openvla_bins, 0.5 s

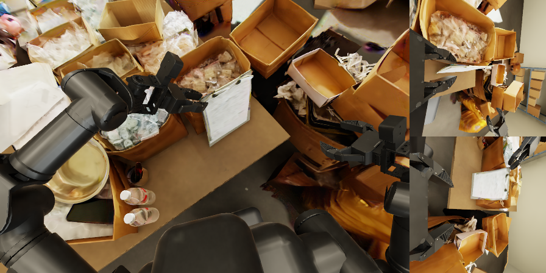R 402 -13 617, -43 -36 83, 76 -63 13, 94. L -12 -120 635, 72 -5 70, 48 76 -44, 36. Camera 861, -12 -34 -93

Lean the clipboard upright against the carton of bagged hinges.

128 128 128 128 128 128 255 141 170 92 164 107 130 255
